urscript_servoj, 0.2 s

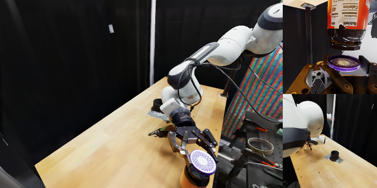R joints -30 65 58 -112 27 113 -130, 347 417 159, -71 70 -9, -71 -71 -2, 67. Camera 359 656 478, 56 -66 -50, -77 -64 -1
servoj([-0.5160, 1.1296, 1.0081, -1.9478, 0.4652, 1.9635, -2.2671])
rq_move(52)

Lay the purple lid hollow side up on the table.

servoj([-0.5168, 1.1283, 1.0060, -1.9442, 0.4686, 1.9574, -2.2521])
rq_move(175)
